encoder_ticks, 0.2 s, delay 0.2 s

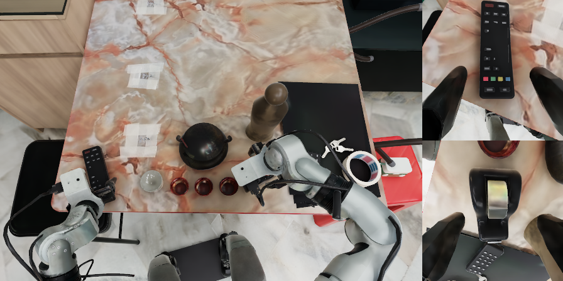R joints -58 -72 54 -7 1 23 76, 290 -203 422, 11 4 -99, 97 21 12, 74. L joints -31 38 1 -4 -89 72 59, 354 209 391, 63 8 -77, 13 -99 1, 68. Camera 144 -33 1080, 35 -9 -93, -25 -97 0
1386,1228,2661,1969,2056,2314,2915,74,1690,2478,2059,1999,1039,2866,2722,68

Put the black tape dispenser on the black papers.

1376,1339,2719,2168,2024,2233,2937,75,1690,2478,2059,1999,1039,2866,2722,67
